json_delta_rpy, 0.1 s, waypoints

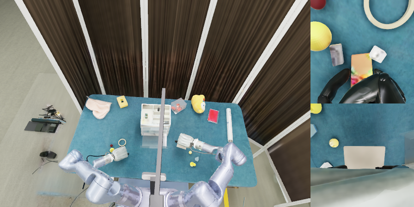R 412 -178 102, 17 -3 -98, 21 98 1, 59, tips -8 92 120, -20 140 139, -23 80 86, -37 79 75, -49 78 59. L 308 264 8, -1 2 -100, 45 -89 -2, 37, tips 25 91 114, 45 124 134, 40 80 83, 47 80 63, 64 78 56. Camera -137 0 1352, 57 4 -82, 9 -100 2

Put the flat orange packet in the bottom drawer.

{"right": {"position": {"x": 5.7, "y": 29.3, "z": -1.5}, "rotation": {"roll": -0.7, "pitch": -2.3, "yaw": 2.4}, "grip": 0.48, "thumb": {"thumb_x": -0.2, "thumb_y": -0.5, "thumb_z": 0.8}}, "left": {"position": {"x": -1.8, "y": 0.0, "z": -2.0}, "rotation": {"roll": -0.3, "pitch": 0.3, "yaw": 0.0}, "grip": 0.20, "thumb": {"thumb_x": -1.2, "thumb_y": 1.4, "thumb_z": -3.0}, "index": {"index_x": -0.1, "index_y": -3.8, "index_z": -1.0}}}
